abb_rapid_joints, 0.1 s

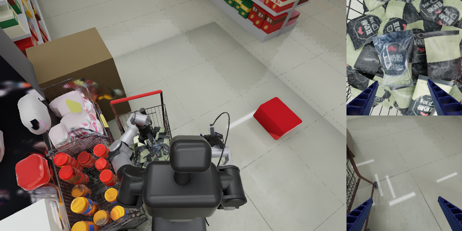R joints 2 -9 0 -120 -13 57 -94, 434 -231 211, 79 10 -60, 13 -99 1, 103. L joints -51 35 -35 -59 63 89 -142, 402 208 145, -20 -16 -97, -50 86 -4, 79. Camera -167 39 1485, 51 -1 -86, -1 -100 0
T_ROB_R: MoveAbsJ [2.3,-9.0,0.5,-119.8,-12.6,56.9,-94.4], vmax, fine, tool0;
T_ROB_R: g_MoveTo 103.4;
T_ROB_L: MoveAbsJ [-51.4,35.4,-34.5,-59.3,63.0,88.8,-141.7], vmax, fine, tool0;
T_ROB_L: g_MoveTo 78.5;

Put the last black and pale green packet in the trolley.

T_ROB_L: MoveAbsJ [-52.7,39.0,-32.5,-65.8,65.3,94.3,-145.0], vmax, fine, tool0;
T_ROB_L: g_MoveTo 78.9;
